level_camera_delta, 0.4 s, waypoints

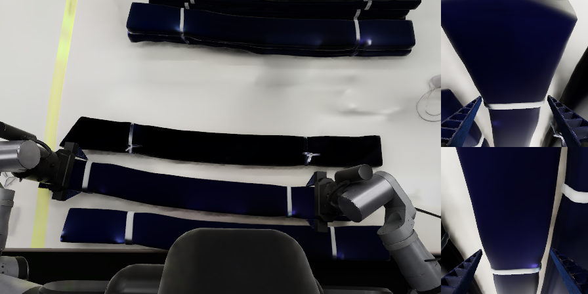R 270 950 54, -12 99 1, -6 0 -100, 103. L -440 949 140, 12 99 -1, 12 -1 99, 103. Camera 1003, 0 97 24, 100 0 0

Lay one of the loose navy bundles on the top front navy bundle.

R500526501500499496500 L500527498500500504500
